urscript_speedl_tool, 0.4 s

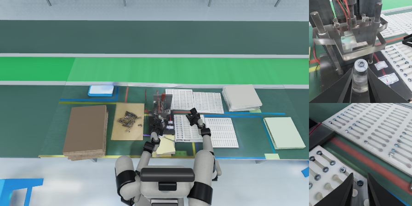R 274 1209 643, -49 50 71, 82 -1 57, 20. L 41 1115 533, 33 36 87, 94 0 -35, 21. Camera 1238, 0 85 53, 100 0 0

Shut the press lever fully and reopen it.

speedl(in_tool([0.000, 0.000, 0.000, 0.00, 0.00, 0.00]), a=5) # right
rq_move(193) # right
speedl(in_tool([0.000, 0.001, 0.000, 0.00, 0.00, 0.00]), a=5) # left
rq_move(192) # left
